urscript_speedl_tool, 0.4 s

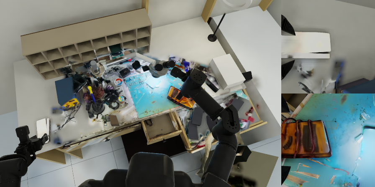R 274 1149 514, -14 99 0, 56 8 83, 94. L -558 1151 236, -13 82 55, 97 0 22, 47. Camera 1222, 1 91 41, 100 -2 0

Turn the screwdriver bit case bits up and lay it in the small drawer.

speedl(in_tool([0.000, 0.000, 0.000, 0.00, 0.00, 0.00]), a=5) # right
rq_move(2) # right
speedl(in_tool([0.001, -0.011, 0.002, 0.02, -0.01, -0.02]), a=5) # left
rq_move(128) # left
